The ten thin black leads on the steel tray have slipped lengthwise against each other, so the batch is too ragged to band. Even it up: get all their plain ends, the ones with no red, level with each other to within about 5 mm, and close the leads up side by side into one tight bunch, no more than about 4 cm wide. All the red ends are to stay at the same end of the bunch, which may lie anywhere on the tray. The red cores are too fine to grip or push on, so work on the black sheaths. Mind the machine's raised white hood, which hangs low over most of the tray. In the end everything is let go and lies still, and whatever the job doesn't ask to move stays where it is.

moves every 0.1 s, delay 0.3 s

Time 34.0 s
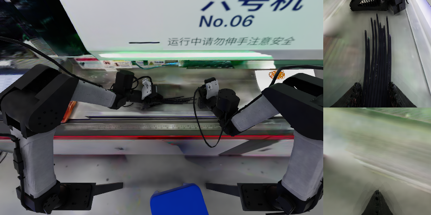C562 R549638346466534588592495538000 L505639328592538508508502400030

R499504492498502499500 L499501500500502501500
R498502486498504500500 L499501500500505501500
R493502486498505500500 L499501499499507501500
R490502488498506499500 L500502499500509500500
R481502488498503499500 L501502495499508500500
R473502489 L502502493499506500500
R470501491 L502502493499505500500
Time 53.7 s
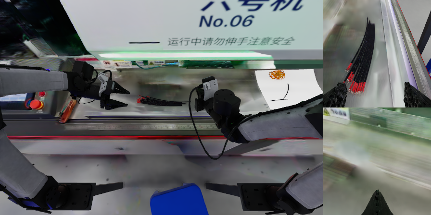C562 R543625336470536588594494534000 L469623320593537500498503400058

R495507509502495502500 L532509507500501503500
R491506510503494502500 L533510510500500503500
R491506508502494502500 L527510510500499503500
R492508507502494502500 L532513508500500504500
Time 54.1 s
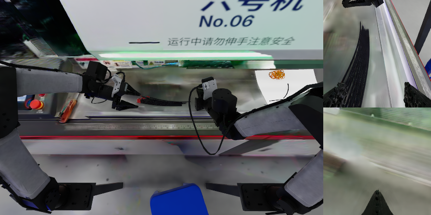C562 R545630339473539588594493532000 L480626319593537493492502400058

R492507507503494502500 L533514509500501504500
R492506507503494502500 L528512510500500503500
R493507505502494502500 L526514508500500503505
R493505505503494502500 L521515507500499503505
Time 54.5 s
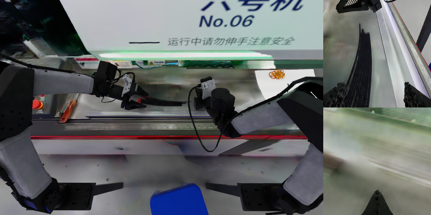C562 R544633342471538588594494534000 L489628321592538491489502401058

R492505505503494502500 L521514509500499503500
R493505503502495501500 L519513507501499503500
R493502502502495501500 L515510505
R493501501502495502500 L511509505501498502500
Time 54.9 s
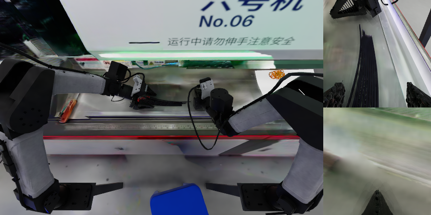C562 R544637343470538587593494535000 L496632323591539488487501401063

R494502501502495502500 L509509506
R494504501502496501500 L509511506
R494504501502496501500 L509511505
R495506500501496501500 L509511504
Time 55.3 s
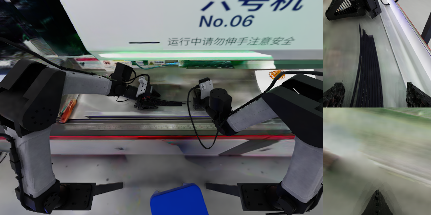C562 R544638344469538587593494536000 L500635324591539487486501401063

R495507499501496500500 L509510504
R496507498500496500500 L508507504
R496507498500496500500 L506505504
R496507497499496500500 L505503504
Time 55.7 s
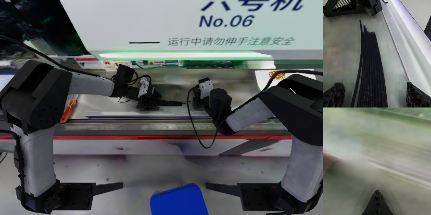C562 R543638345468536588593494536000 L501638324591539487486501401063

R496507497499496500500 L505503503
R496507497499496500500 L504504503
R497507497499497500500 L504504503
R497507497498497499500 L504504502
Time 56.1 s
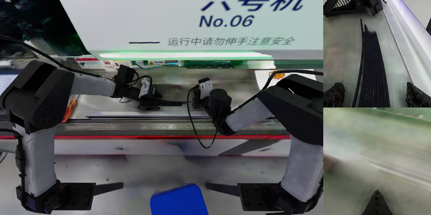C562 R543638345468535588593494536000 L502638325591539488486501401063

R499507497 L502503501
R499507497 L501503501
R500507497 L499504500
R500507497 L499503500
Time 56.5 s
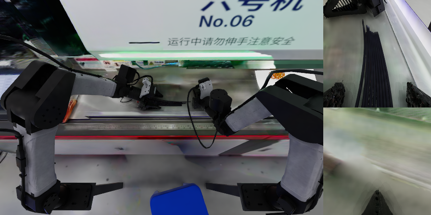C562 R542638345465534587592495539000 L503639325591540489487502401063

R501507497 L499503500
R501507497 L499503500
R501506497 L499503500
R501506497 L499503500
R501507498 L499503500
R501506498 L499503500
R501506498 L499503500
R501506498 L499503500
R501505498 L499503499
R500504498 L499502499
R500504498 L499502499
R500504498 L499502499
R501504498 L500502499
R501504498 L500502499
R500504498 L499502499
R500504498 L499502499
R500504498 L500502499
R500504498
R501504498 L499502499
R501504498 L499502499499500499483
R500504498 L500501499499500498483
R500504498 L500501500499500498476
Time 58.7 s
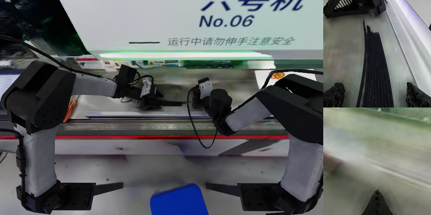C562 R542638345465534587592495539000 L503639325591540489487502401063

R500504498 L499501500500500498484
R501504498 L498501500499499498484
R500504498 L498501499499499499492
R500504498 L498500501498497499500
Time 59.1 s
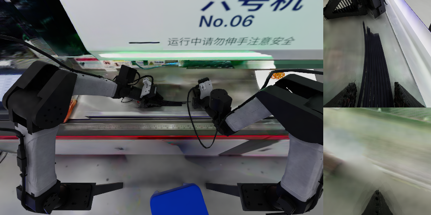C562 R542638345465534587592495539000 L504639325591539489487502401036

R501504498 L498500503498494500500
R501504498 L498500505498491500500
R500504498 L497500507498489501500
R500504498 L496500509498487502500
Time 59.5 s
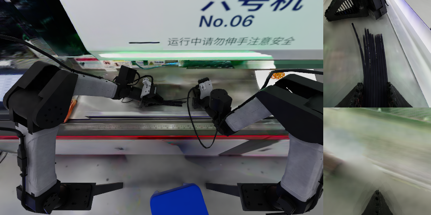C562 R542638345465534587592495539000 L504639326592537490488504401025

R501504498 L496500511498486502500
R501504498 L496501511498488502500
R500504498 L496501510498489502500
R500504498 L496502507498492503516
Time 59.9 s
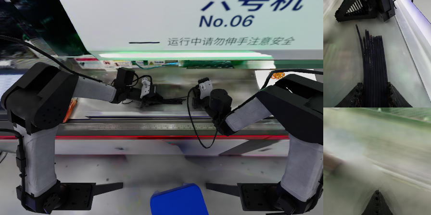C562 R542638345465534587592495539000 L504638327593535497496504400025

R500504498 L496503505499494503516
R501504498 L496503501498496503509
R501504498 L497502497496498502500
R500504498 L496503496496499502500
